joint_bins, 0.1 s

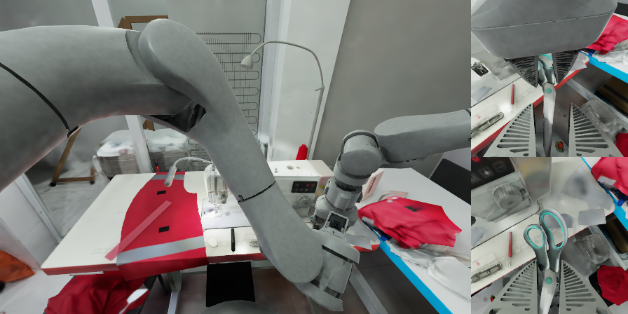R joints 62 -62 -155 -128 167 -1 -58, 280 -277 110, 15 -8 -99, -46 -89 0, 41. L joints -40 -18 129 -121 -147 -34 53, 218 -242 112, 54 -40 -75, -61 -80 -1, 64. Base. Camera -117 26 630, 87 -3 -50, -3 -100 1

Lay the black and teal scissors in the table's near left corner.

132 130 123 128 131 128 130 61 128 128 128 128 128 128 128 138 128 128 128
